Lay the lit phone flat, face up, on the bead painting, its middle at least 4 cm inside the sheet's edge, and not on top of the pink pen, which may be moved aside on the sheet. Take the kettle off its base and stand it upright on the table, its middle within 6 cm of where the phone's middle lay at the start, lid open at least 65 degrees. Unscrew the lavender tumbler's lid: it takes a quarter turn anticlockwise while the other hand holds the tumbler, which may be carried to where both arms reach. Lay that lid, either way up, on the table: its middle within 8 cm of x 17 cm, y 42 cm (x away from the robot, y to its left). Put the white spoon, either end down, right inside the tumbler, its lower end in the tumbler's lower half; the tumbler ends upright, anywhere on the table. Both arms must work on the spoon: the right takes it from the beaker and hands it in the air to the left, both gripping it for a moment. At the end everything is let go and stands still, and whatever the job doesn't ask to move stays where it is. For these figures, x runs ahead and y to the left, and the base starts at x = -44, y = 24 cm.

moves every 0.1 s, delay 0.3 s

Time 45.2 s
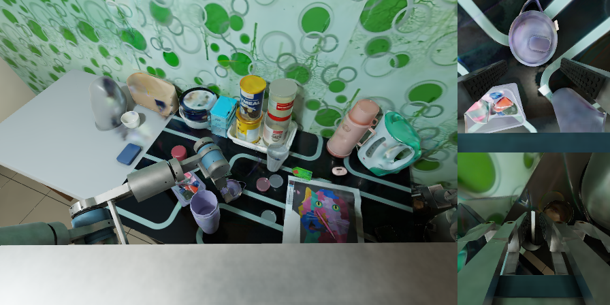C555 R718730351542583537522530407022e630620268 L497710346512599506550500413092e426614290 E500556

hold
hold
R500500500500500500478
R500500500500500500478
R500500500500500500489
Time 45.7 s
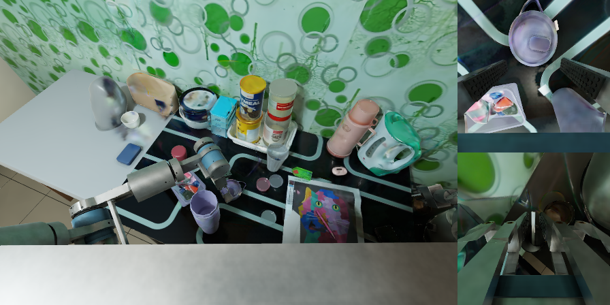C555 R718730351542583537522530407022e631619268 L497710346512599506550500413092e426614290 E500556

R500500500500500500495
R500500500500500500495
R500500500500500500495
hold
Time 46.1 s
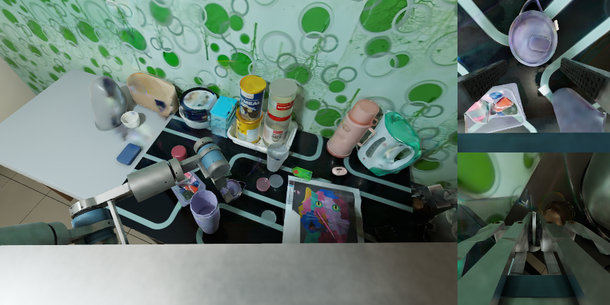C555 R718730351542583537522531407006e631619268 L497710346512599506550500413092e426614290 E500556

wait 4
R504493502e499500501
R517472506500501498494e498499504
R530449508501502497494e496499507
R535433505500502496494e496498509
R533431498500504496494e495498509
R524442494500504497494e496498508
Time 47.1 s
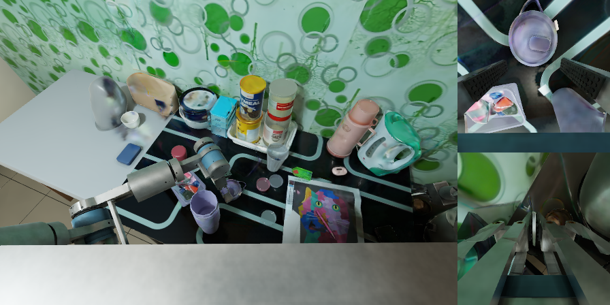C555 R723722352544582537522530407006e631619269 L497710346512599506550500413092e426614290 E500556

R514462494500503498494e497499506
R505486497e499499503
R501498500
hold
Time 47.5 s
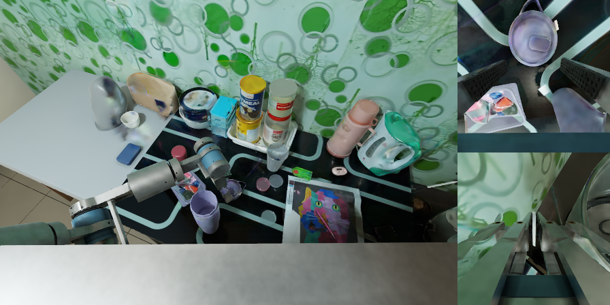C555 R737695352550579535519529406006e630618272 L497710346512599506550500413092e426614290 E500556

hold
hold
hold
L503498498499498497500e497502498
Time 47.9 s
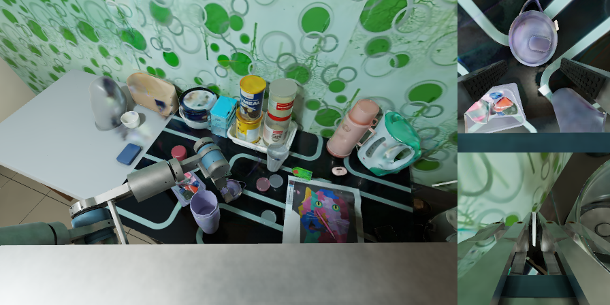C555 R737693351551579534518529406006e629618273 L497710346512599506550500413092e425615290 E500556

L512489492495494491500e492505496
L522477487490489484500e488508493
L528461489487484478500e484511490
L527444495486482473500e479513487
L520428504487481470500e476514484
L508417514489481469500e476514482
